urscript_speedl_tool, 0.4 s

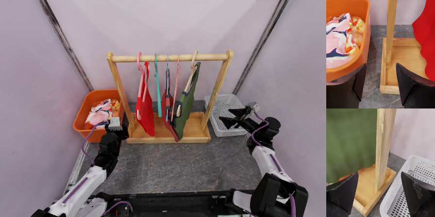R 336 565 453, -60 -5 80, 80 -7 59, 76. L -253 630 422, -8 11 99, 100 4 7, 52. Camera 848, -1 75 66, 100 2 0

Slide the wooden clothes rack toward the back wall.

speedl(in_tool([0.001, -0.002, 0.000, 0.01, 0.00, -0.01]), a=5) # right
rq_move(21) # right
speedl(in_tool([0.000, 0.000, 0.000, 0.00, 0.00, -0.01]), a=5) # left
rq_move(99) # left
